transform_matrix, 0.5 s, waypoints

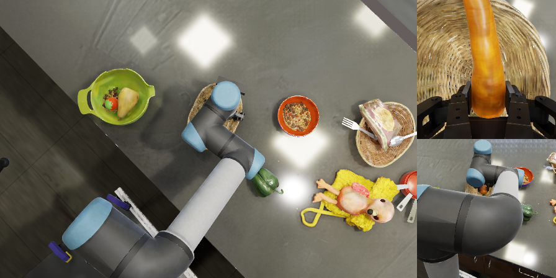R 538 192 47, 1 0 -100, 40 -91 0, 33. Camera 333 63 1367, 9 8 -99, 69 -72 0
matrix: 0.915 0.403 0.005 0.538 0.404 -0.915 0.000 0.192 0.005 0.002 -1.000 0.047; gripper: 0.033

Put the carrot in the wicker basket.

matrix: 0.915 0.404 0.001 0.537 0.404 -0.915 -0.001 0.192 0.001 0.001 -1.000 0.044; gripper: 0.000
